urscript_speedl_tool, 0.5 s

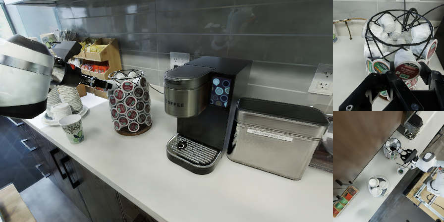R -247 207 613, 54 49 69, 79 -1 -61, 47. Camera 462, -1 47 88, 100 3 0

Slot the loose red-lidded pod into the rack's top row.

speedl(in_tool([0.006, 0.000, 0.019, 0.00, 0.00, 0.00]), a=5)
rq_move(170)
